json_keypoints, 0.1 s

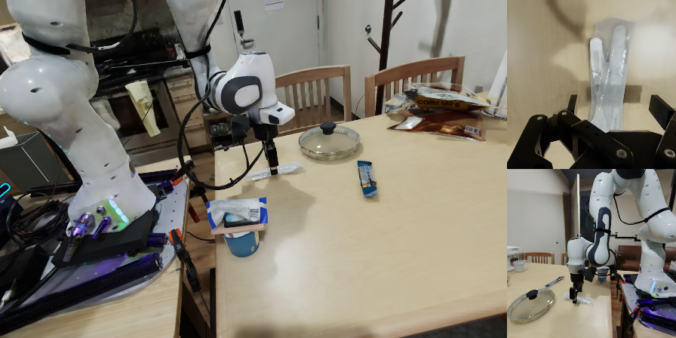R 415 102 22, 0 0 -100, 6 100 0, 88. Camera 316 -581 475, 5 84 -54, 97 -17 -17
{"arm": {"points": [415.7, 101.8, 142.1, 412.0, 47.9, 22.1, 418.3, 155.8, 22.1]}}

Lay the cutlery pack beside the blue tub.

{"arm": {"points": [424.3, 102.6, 132.7, 421.0, 49.1, 12.4, 427.7, 157.2, 13.0]}}
